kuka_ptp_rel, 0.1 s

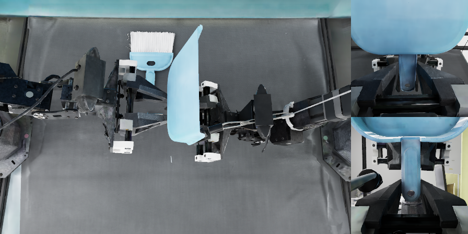R joints 1 17 45 0 -90 1, -6 5 260, -2 88 47, 100 2 0, 23. L joints -1 -15 38 -6 -12 4, -6 6 301, 1 -98 -19, -100 -1 2, 24. Camera -171 -11 815, 28 1 -96, 1 -100 -1

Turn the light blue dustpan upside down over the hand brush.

R: PTP_REL {A1 0.03, A2 0.03, A3 0.06, A4 0.02, A5 -0.02, A6 -0.01}
R: GRIP(0.0)
L: PTP_REL {A1 0.00, A2 0.00, A3 0.02, A4 0.01, A5 -0.06, A6 -0.01}
L: GRIP(0.0)
